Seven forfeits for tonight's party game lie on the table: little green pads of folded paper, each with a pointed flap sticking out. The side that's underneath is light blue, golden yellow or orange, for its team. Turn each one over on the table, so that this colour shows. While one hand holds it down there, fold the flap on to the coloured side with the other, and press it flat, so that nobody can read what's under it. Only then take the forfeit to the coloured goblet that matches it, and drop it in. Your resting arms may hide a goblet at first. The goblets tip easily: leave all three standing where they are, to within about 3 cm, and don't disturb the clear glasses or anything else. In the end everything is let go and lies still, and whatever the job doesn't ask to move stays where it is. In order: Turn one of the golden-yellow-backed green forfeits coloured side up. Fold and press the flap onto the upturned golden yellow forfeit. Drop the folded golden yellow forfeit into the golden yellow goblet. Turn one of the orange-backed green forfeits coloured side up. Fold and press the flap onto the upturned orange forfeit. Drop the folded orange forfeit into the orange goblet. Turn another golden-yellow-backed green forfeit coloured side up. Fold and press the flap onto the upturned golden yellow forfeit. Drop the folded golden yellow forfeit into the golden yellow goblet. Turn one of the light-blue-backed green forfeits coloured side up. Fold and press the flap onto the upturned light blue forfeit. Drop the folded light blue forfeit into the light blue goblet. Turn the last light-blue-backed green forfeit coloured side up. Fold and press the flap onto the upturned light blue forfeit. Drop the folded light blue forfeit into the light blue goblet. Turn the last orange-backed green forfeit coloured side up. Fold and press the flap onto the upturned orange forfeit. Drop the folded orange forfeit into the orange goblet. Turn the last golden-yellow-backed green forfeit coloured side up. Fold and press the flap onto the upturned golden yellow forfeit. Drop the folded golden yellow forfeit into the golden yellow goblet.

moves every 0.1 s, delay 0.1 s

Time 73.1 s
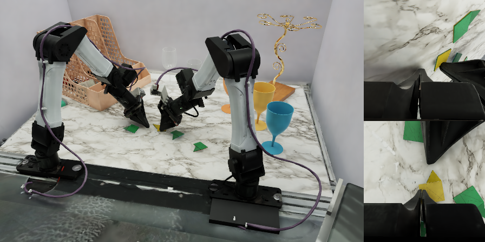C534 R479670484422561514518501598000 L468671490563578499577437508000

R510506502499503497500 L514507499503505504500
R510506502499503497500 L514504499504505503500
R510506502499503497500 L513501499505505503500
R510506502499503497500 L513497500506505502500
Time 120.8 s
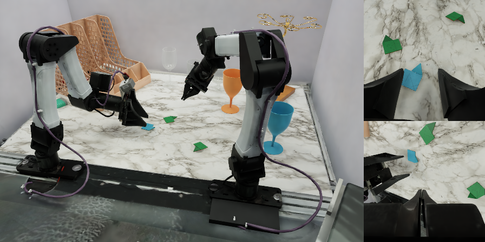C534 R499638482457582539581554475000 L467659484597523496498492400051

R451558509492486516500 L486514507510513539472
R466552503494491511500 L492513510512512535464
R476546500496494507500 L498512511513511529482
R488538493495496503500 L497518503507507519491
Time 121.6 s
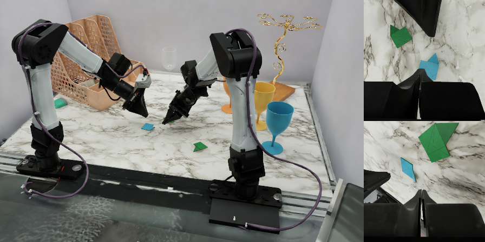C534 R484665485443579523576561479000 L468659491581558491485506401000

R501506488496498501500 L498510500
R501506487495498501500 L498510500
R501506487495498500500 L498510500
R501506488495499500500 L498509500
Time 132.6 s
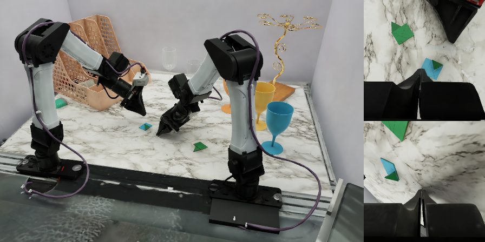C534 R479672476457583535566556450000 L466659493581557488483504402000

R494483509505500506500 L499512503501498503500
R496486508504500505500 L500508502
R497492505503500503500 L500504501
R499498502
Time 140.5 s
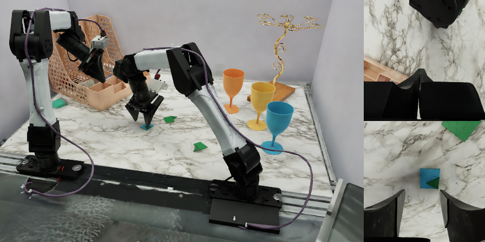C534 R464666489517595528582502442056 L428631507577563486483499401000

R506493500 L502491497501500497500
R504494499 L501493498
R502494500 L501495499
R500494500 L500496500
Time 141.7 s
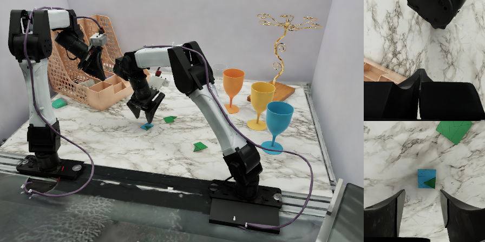C534 R465664489519594529581501442056 L428628506579560487483501401000

R500503499
R500503499
R500503499
R500502499
R500502499
hold
R502508499498501499500
R503512500497501498500
R504516500497501498500
R503517500497501498500
R504520500496501497500
R505523500496501497500
R505525500495502496500
R505525500496502497500
R504523500496501497500
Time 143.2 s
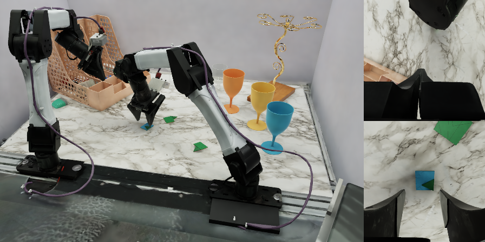C534 R466666488521594528581499442056 L428628506579561487483501401000

R503520501497501498500
R503517501497501498494
R503517501497501498494
R503517501497501498490
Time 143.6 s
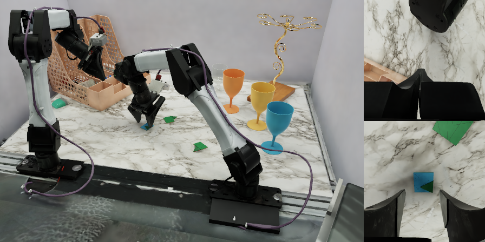C534 R466668488522594527581498442053 L428628506579561487483501401000

R502516501497501498494
R502515502497501498500
R501512502
R499505502
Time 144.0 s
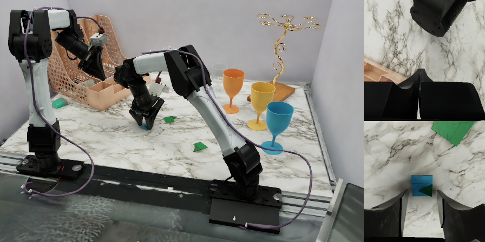C534 R467671488523594525581495442045 L428628506579561487483501401000

R500502501
R501502501500501500483
R501502500500500500483
R501502500500500500487
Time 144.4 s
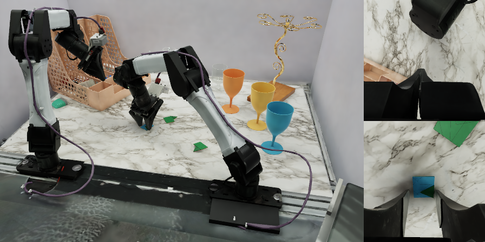C534 R466671488524594525581495441037 L428629507579560487483501401000

R501502500
R501502500
R502501500
R502501500499500500506
R502501499
R502501499
R501501499
R501501500
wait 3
R508488494497500498500
R514475488495500495500
R521452486495499495500
R524430487497499495500
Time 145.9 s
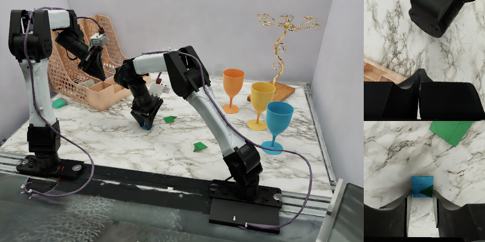C534 R468670487526594522580492441033 L428629507579560487483501401000

R529413490502498498500
R535398492506497499500
R547392491510497499500
R556395491514496498500
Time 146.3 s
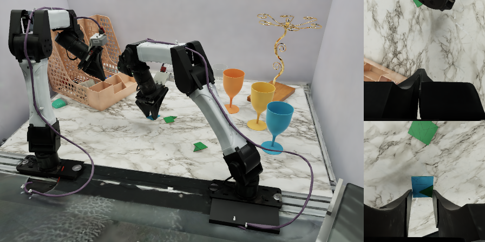C534 R475654485529594520580488441033 L428629507579560487483501401000

R566408487515496495500
R574422483514496492500
R579434481514495490500
R580442481514495489500
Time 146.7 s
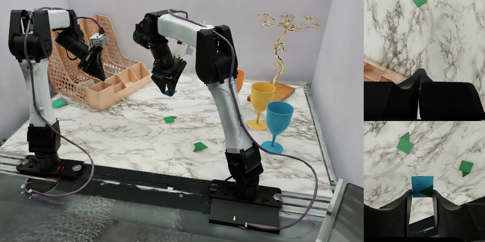C534 R492629482529591531580495441033 L428629507579560487483501401000

R583448481515494489500
R582451482517494490500
R582457485518493490500
R581461486519492490500
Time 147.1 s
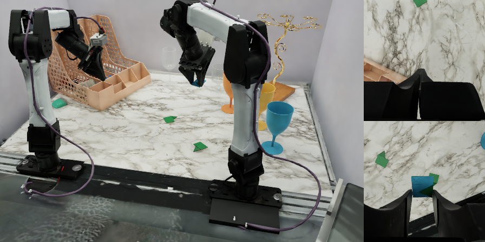C534 R517617475535585540581494442033 L428629507579560487483501401000

R580467489519490490500
R578472491520488490500
R578479493520488490500
R575484494520487491500
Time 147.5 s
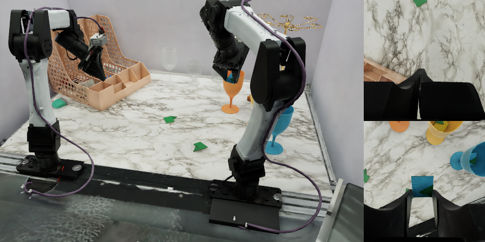C534 R544611468539576551582496443033 L428629507579560487483501401000

R568494495518489492500
R561501497516490492500
R547509500513491494500
R538513502510493495500
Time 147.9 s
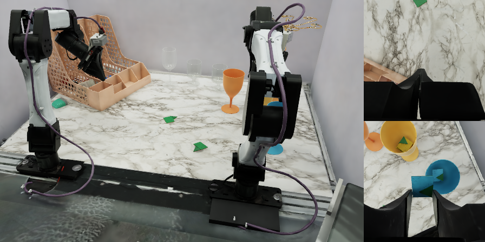C534 R569614460545569557580497440033 L428629507579560487483501401000

R525513503508495497500
R517511502506498497500
R508501505507497497500
R504492508508496496500
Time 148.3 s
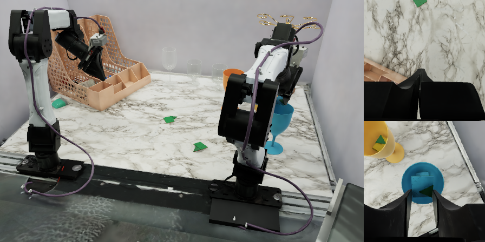C534 R578623456545570555579497438033 L428629507579560487483501401000

R502486511509496496500
R501485511509496495500
R500486510508497496500
R500486509508497496500
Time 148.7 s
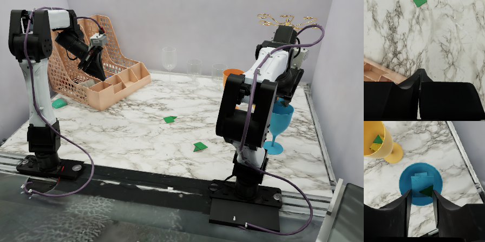C534 R579624456546570555579497438033 L428629507579560487483501401000

R500488508507497496500
R500492507505498497500
R500497504502499499500
R500500502
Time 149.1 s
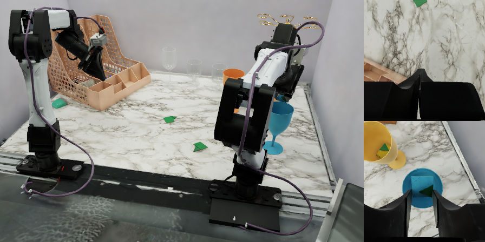C534 R580621457547565560580498439033 L428629507579560487483501401000

hold
hold
hold
hold
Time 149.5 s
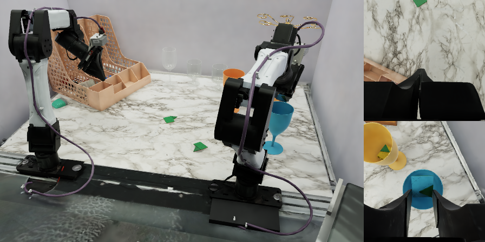C534 R580621458547564560580499440033 L428629507579561487483501401000

hold
hold
hold
R499500499500500500514
R499500499500500500514
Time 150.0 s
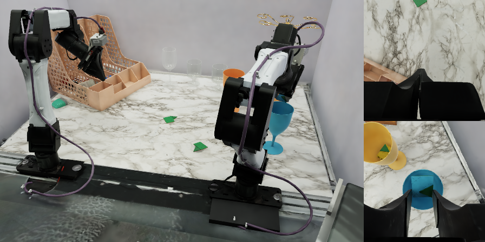C534 R580621458547565560580499440033 L428629507579561487483501401000

R499501497499501500512
R499503495498502501500
R492498492496501502500
R485492490495500502500
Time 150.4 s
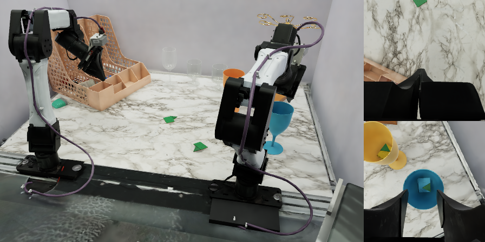C534 R579621458546565560580499440046 L428629507579561487483501401000

R467485492492487503500
R454479495491475503500
R450485496488462503505
R449495497485452503505
